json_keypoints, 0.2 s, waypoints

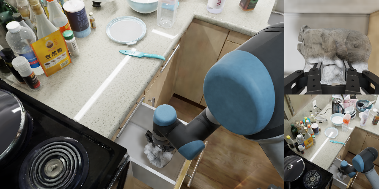R 521 179 -254, -1 0 -100, -89 -45 0, 34. Camera 277 438 651, 47 -32 -82, -57 -82 0
{"arm": {"points": [521.6, 178.8, -134.2, 545.0, 190.8, -254.3, 497.0, 166.8, -254.1]}}

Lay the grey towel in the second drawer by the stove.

{"arm": {"points": [521.6, 180.4, -195.4, 529.8, 184.7, -315.5, 511.9, 175.8, -315.3]}}
